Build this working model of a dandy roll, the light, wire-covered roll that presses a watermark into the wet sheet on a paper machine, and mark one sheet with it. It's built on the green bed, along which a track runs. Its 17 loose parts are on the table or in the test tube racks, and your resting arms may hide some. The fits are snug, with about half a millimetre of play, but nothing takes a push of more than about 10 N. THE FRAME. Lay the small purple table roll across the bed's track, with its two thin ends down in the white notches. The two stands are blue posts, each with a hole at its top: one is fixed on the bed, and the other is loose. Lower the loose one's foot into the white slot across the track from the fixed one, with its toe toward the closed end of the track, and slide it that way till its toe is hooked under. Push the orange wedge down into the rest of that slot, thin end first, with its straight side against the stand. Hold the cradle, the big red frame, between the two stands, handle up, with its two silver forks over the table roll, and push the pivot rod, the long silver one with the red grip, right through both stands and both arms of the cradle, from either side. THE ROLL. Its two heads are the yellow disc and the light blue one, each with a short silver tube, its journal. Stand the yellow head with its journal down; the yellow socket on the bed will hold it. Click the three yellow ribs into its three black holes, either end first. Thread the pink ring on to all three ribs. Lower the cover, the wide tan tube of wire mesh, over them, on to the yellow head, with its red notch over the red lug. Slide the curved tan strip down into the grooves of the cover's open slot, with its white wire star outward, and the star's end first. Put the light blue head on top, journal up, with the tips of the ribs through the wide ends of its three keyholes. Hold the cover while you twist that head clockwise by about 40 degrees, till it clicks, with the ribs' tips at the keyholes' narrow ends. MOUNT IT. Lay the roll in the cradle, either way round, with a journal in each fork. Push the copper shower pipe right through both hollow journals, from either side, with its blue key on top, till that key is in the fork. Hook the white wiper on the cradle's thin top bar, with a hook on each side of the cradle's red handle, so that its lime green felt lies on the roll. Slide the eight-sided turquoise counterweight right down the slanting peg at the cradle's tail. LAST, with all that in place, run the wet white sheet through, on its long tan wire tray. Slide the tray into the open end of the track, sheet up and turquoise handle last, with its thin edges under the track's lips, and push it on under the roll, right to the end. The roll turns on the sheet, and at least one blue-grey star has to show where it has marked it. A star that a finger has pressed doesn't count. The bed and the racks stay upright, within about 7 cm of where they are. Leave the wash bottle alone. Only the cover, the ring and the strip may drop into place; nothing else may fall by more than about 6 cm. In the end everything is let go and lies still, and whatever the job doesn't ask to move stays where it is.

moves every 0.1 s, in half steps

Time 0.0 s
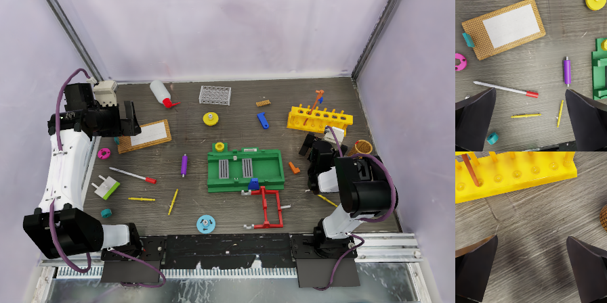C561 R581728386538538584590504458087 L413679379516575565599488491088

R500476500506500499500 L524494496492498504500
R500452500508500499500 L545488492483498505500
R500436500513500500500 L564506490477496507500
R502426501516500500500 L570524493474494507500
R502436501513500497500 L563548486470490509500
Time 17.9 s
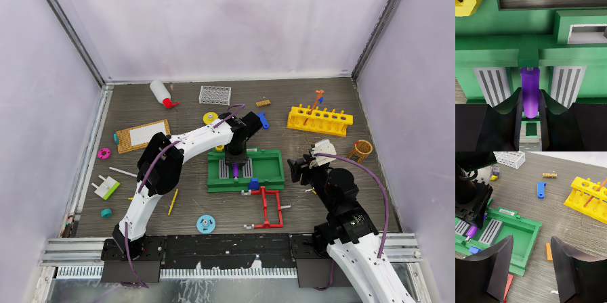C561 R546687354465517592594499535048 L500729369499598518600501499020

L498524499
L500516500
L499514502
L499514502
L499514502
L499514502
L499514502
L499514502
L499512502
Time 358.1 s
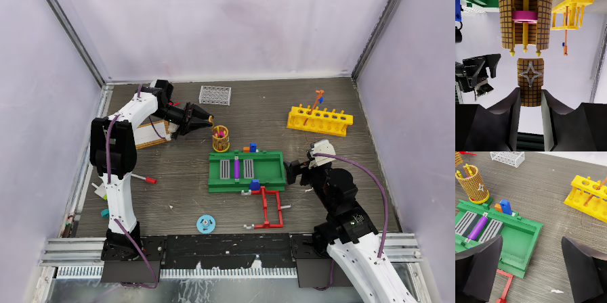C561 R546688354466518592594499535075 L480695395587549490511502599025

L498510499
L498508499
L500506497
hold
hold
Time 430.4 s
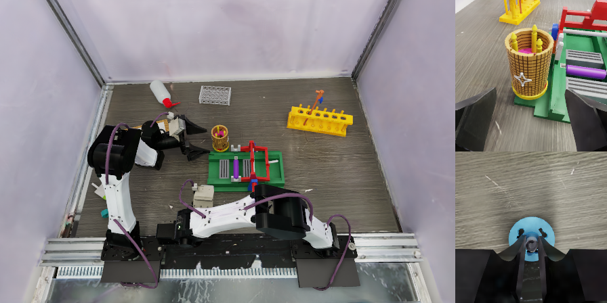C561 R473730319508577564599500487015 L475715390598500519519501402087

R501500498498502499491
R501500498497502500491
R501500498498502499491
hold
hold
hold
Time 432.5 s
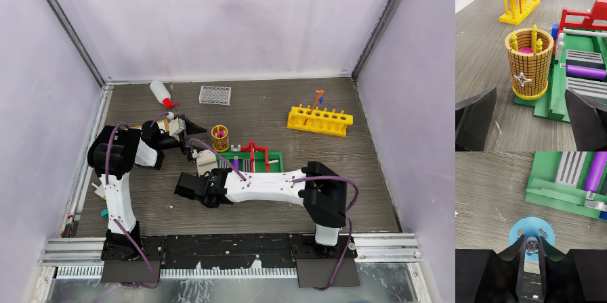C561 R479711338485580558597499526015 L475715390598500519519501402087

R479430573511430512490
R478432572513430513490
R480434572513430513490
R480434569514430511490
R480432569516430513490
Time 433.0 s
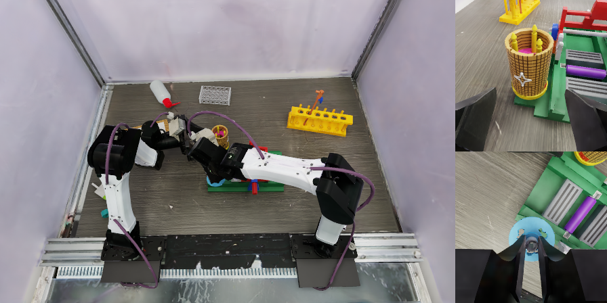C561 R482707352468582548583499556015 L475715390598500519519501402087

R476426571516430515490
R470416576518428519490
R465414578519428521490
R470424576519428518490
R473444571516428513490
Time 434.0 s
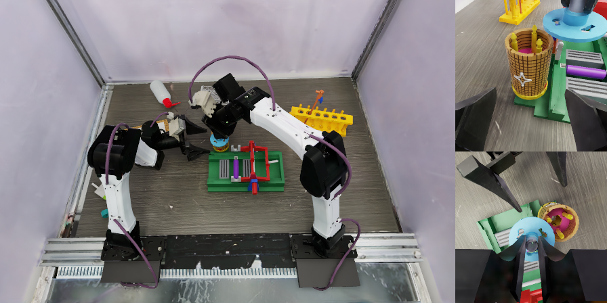C561 R484694383441579518531501595015 L475715390598500519519501402087

R488472534511444509490
R490480522511450509490
R487482516510456510490
R484480520511460512490
R482482522511464512490
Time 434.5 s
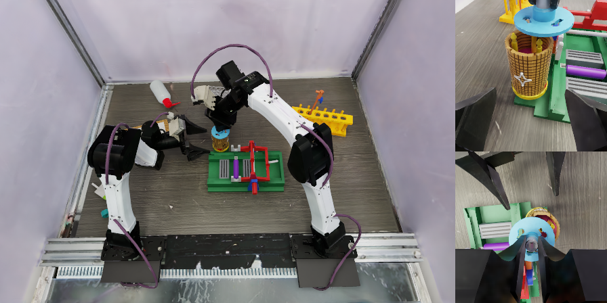C561 R485695389439579504508501600015 L475715390598500519519501402087

R487482516510474510490
R485486509508480512490
R485488503508484512490
R481490505510486513490
R481496508510488513490
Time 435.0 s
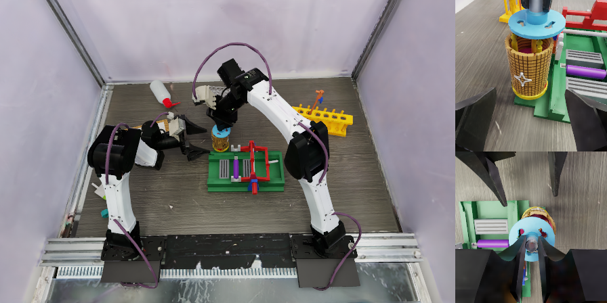C561 R486696390439579500502501600015 L475715390598500519519501402087

R482500509508488512490
R482498509508490512490
R480490512510492513490
R481490510510492513490
R481490510510492513490
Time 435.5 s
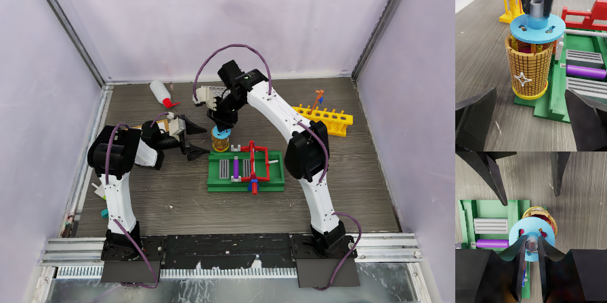C561 R486697390439579499500502600015 L475715390598500519519501402087

R481488510510492513490
R481488510510494510490
R484486507508494509490
R488486506507496508490
R489488504505496507490
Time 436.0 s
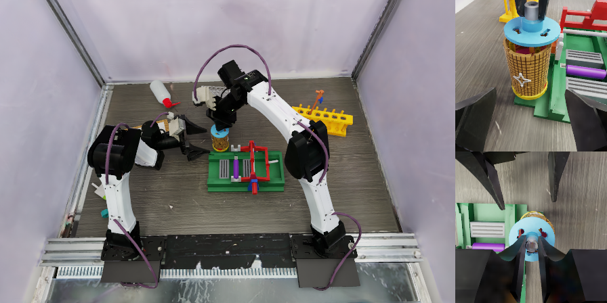C561 R484697391436577499498499600015 L475715390598500519519501402087

R493490502505498504490
R497490500
R500492500
R501492498
R501492498
R501492498
R503492500
R503492500
R503492500
R503492500
R503492500
R503492500
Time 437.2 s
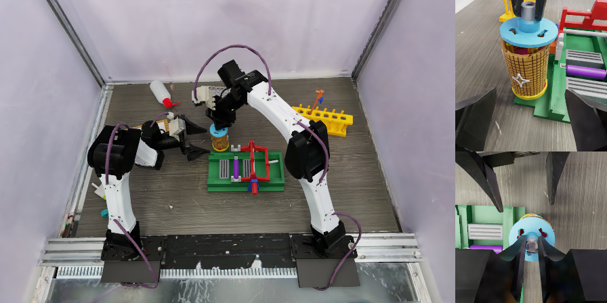C561 R483697392435576500497498600015 L475715390598500519519501402087

R501494498
hold
hold
hold
hold
R503506500500490497490
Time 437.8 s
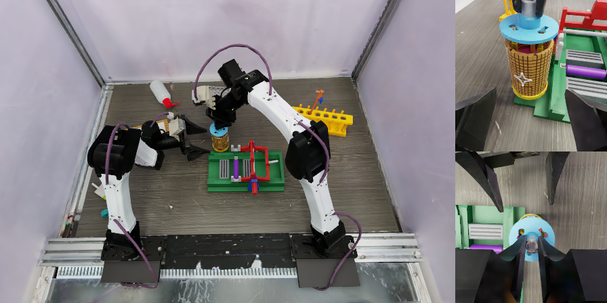C561 R484696391435576500497497600015 L475715390598500519519501402087

R501512498499480494490
R500510500498480496490
R496524499495484496490
R498546493489490494490
R498550493487492494490
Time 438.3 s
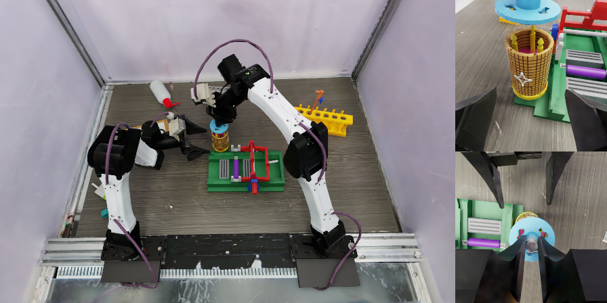C561 R484692391435576498490493599015 L475715390598500519519501402087

R495544496490494497490
R494544498490496497490
R494536501491496498490
R496524499494498501490
R497510500
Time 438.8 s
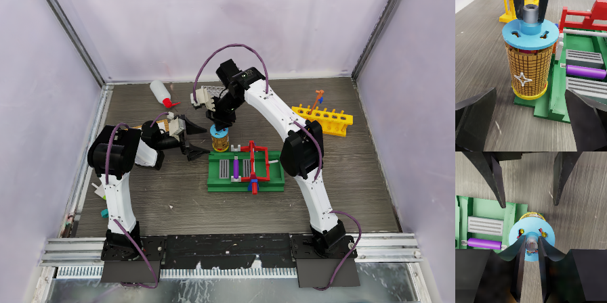C561 R484698391437577493487499599015 L475715390598500519519501402087

R499496502
R499494502
R499494502
R499494502
R500494500
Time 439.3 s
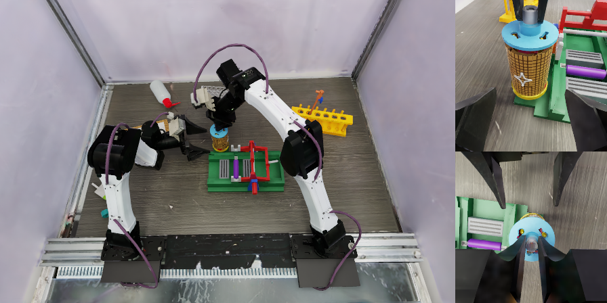C561 R483698391436577493487499599015 L475715390598500519519501402087

R500494500
R500494500
R500490500
R500490500
R501490498
R501490498
R501490498
R500490500
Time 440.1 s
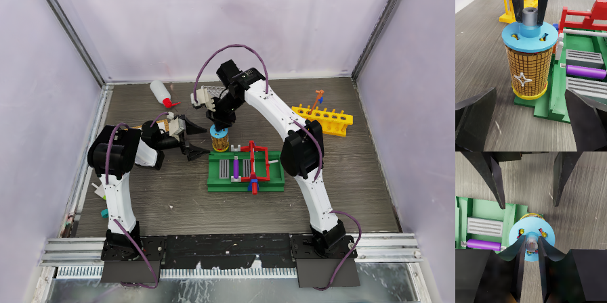C561 R483698391436577493487498599015 L475715390598500519519501402087

R500492500
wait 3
R500504500500500497490
R502510501
R502516501498500496490
R502520504497500495490
R502520501497500495490
R502520501497500495490
R502520501497502495490
R503520503497502495490
R503520503497502495490
R503520503497500495490
R503520503497500495490
R502520504
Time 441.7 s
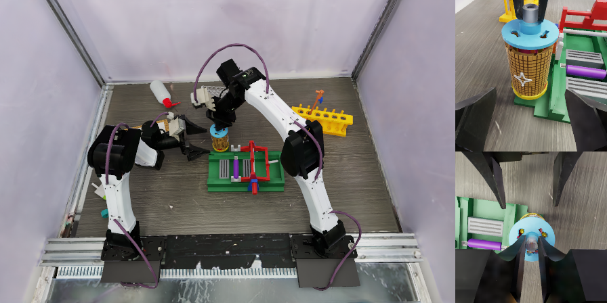C561 R483698391436577493487499599015 L475715390598500519519501402087

R502518504
R502514501
R502504501
hold
R502500501
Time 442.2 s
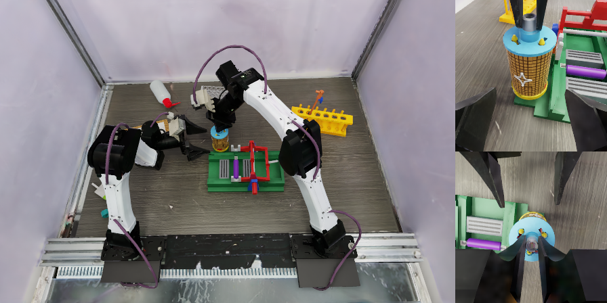C561 R484700391438578492488500599015 L475715390598500519519501402087

R502502501
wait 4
R498504499
R497506500
R499506502
R500506500
R501506498
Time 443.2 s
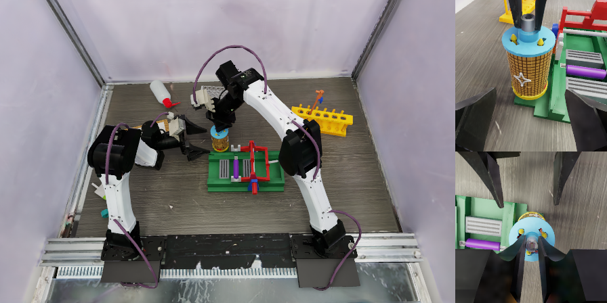C561 R484700392438578492488500599015 L475715390598500519519501402087

R501506498
R501506498
R503506500
R501506498
R501506498
R501506498 L513500503500496500500
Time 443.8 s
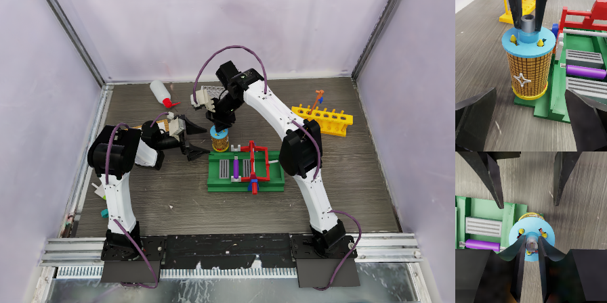C561 R483700392437577492487500599015 L475715390598500519519500402087

R503506500 L526498506500492500500
R503506500 L536498509500488500500
R503504500 L544498512500486500500
R501506498 L528498513500486500500
R501506498 L523498516501486498500
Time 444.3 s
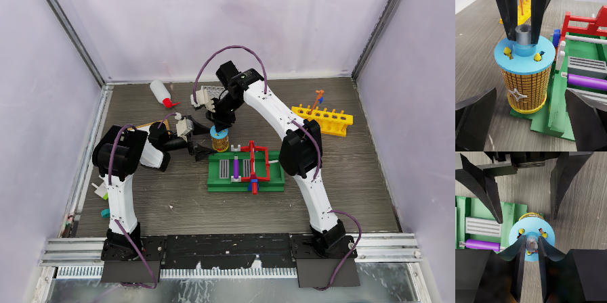C561 R483700392437577492487500599015 L481716391597500522522500403087

R503506500 L520498516501486498500
R503504500 L523496516501486498500
R503504500 L520496511501490498500
R501506498 L518496512501490498500
R503506500 L514496514501490498500
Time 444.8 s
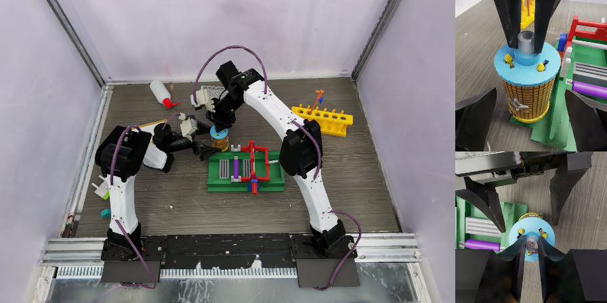C561 R483700392437577492487499599015 L484716392596501528528500404087

R503504500 L517496514501490498500
R503504500 L521494512501492498500
R501504498 L518494512501492498500
R501504498 L514494511501494498500
R503504500 L508494512
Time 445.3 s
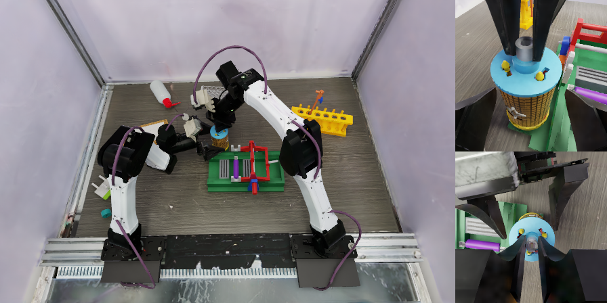C561 R483700392437577492487499599015 L487716392595501531531500405087

R503504500 L504492511
R503504500 L504492511
R501504498 L505492509
R501504498 L505492507
R501504498 L503496503
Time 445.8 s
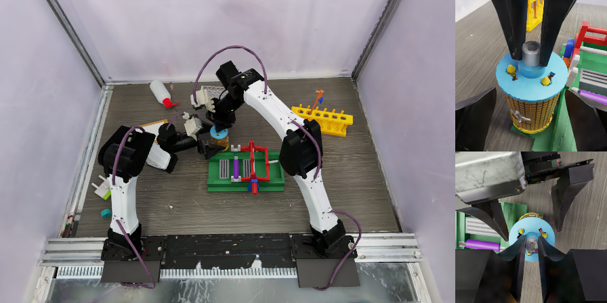C561 R483700392437577492487499599015 L487716394595500532532500405087

R503504500
R503504500 L500498500501500498464
R503504500 L500498500503500500464
R501504498 L500498500503500500473
R501504498 L500496500503500500492
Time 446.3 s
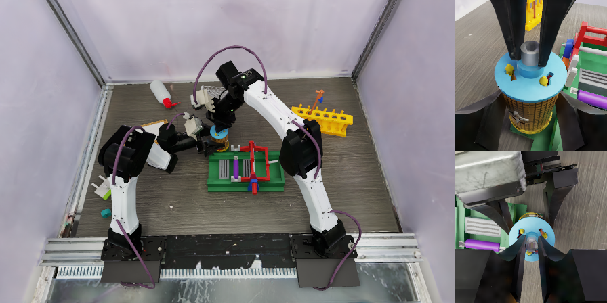C561 R483700392437577493487499599015 L487716394595500532532500405060

R501504498 L500496500503500500492
R501504498 L500496500503500500492
R501504498
R501504498
R503504500
R503504500
R503504500
R501504498
R501504498
R501504498
R501504498
R501504498
R501504498
R502502501498514499490
R500500503498528499490
R502500504498540499490
R501498508496550499490
R501500508496554499490
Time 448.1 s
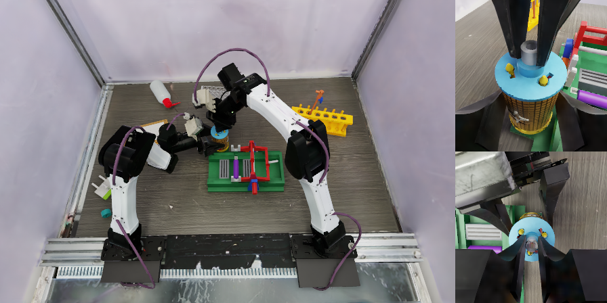C561 R484700392436577501500499600015 L488716393595500532532500405060

R500500510494558498490
R502500510496560499490
R502500510494560498490
R502500510496560499490
R502500510496560499490
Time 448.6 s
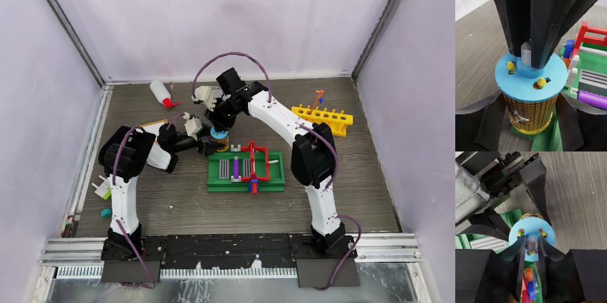C561 R483700393439577519529499596015 L488716394595500532532500405060

R505500509496560499490
R507500508496560499490
R507500508496560499490
R507500508497562500490
R508500506497562500490
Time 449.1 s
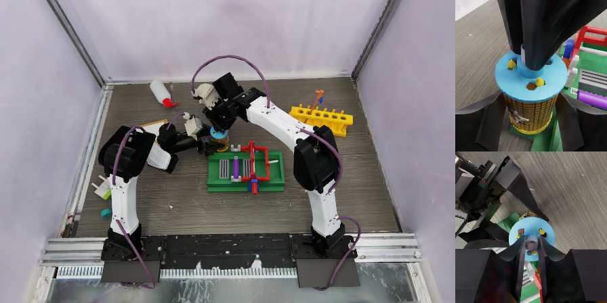C561 R484700393448578535555499584015 L488716394595500532532500405060

R508500506496562502490
R506500505496548502490
R506500502496534502490
R506500502499522502490
R504500501499516502490
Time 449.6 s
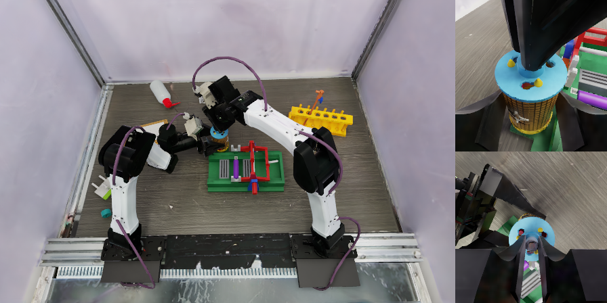C561 R484700394455578543569499573015 L488716394595500533533500405060

R504500501499514502490
R504500501499512502490
R504500501499512502490
R504500501499512502490
R504498501499518502490
R504498501499524502490
R506498502499530502490
R506498502497532503490
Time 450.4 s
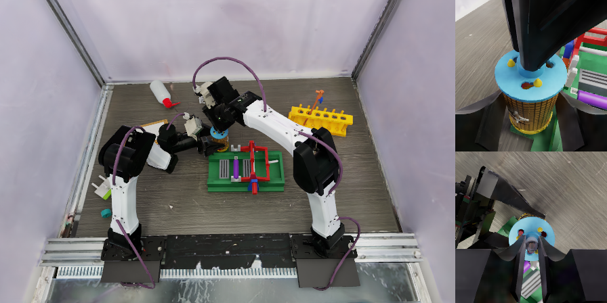C561 R484700394458578546573499569015 L488716393595500532532500405060

R506498502497528503490
R506498502499522502490
R504498501499518502490
R504498501499516502490
R504498501499514502490
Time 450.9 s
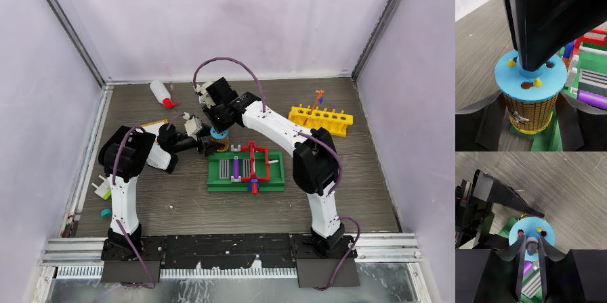C561 R484700394460578548576499565015 L488716393595500532532500405060

R504498501499514502490
R504498501499512502490
R504498501499512502490
R503500500499508502490
R500502500499502502490
R500502500499502502522
R500502500500502500522
R498502499499502502519
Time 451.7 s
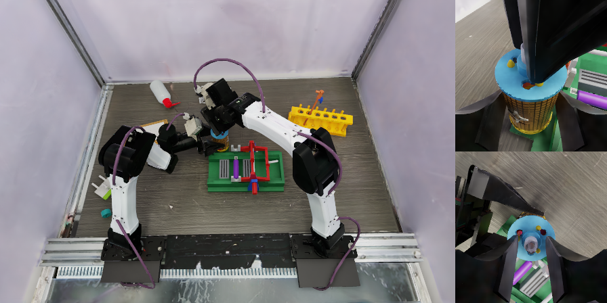C561 R485701393461579547576499565036 L488716393595500532532500405060

R495492503
R493492502
R493492502
R493492502
R493492502
R495492503
R493492502
R495492503
R493492502
R495492503
R496492502
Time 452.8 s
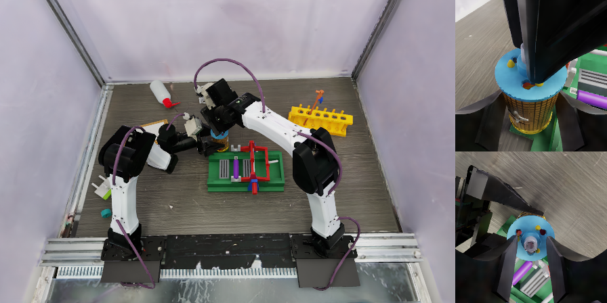C561 R485702393461579547577499564036 L488716393595500532532500405060

R497492503
R496492502
R496494502
R496494502
R497494503
R497494503
R497494503
R497494503
R497494503
R497494503
R496494502
R496494502
R499496502
R499496502
R499496502
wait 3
R505474497503500503500
R509452489506500505500
R523430478509502508500
R539408465515504510500
R542414464514504509500
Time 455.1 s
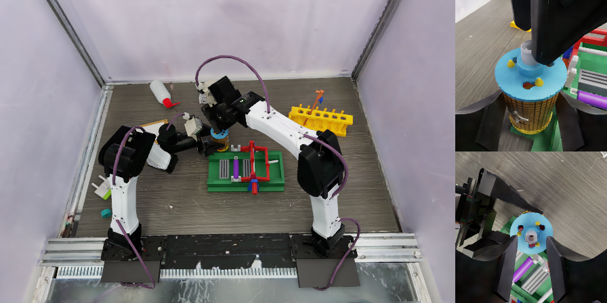C561 R486694392458576550577500564036 L488715393595500532532501405060

R559436455515508510500
R568466455517510508500
R585494446515514507500
R563490464513512506500
R561478475521514512500 L500486500503500500490
